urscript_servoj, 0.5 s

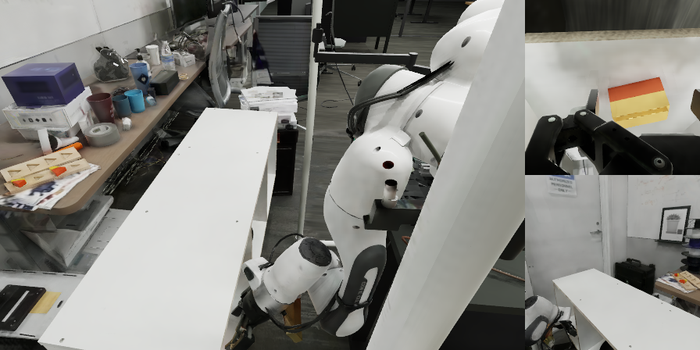R joints 45 91 -9 -88 20 208 26, 541 320 -259, 52 13 -84, -5 99 13, 88. Camera 417 652 497, 11 -79 -60, -99 -14 0
servoj([0.7932, 1.5882, -0.1521, -1.5278, 0.3553, 3.6265, 0.4513])
rq_move(1)

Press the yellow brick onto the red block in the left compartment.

servoj([0.7508, 1.5098, -0.0876, -1.6518, 0.3310, 3.6916, 0.5232])
